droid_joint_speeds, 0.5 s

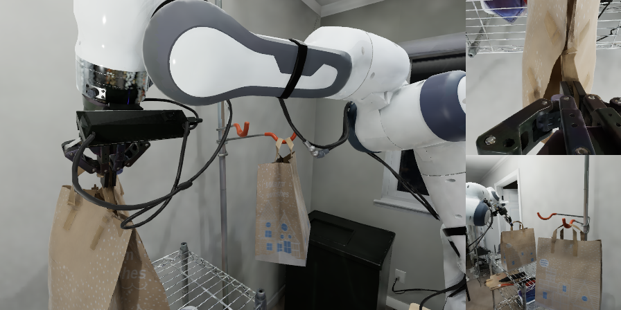R joints 22 24 44 -68 -44 97 65, 512 507 483, 50 -4 -87, 3 100 -3, 8. Camera 62 636 594, 70 -70 -16, -71 -71 -1

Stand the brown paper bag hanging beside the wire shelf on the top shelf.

[0.01, 0.00, -0.01, 0.00, 0.01, 0.00, -0.01, 1.00]
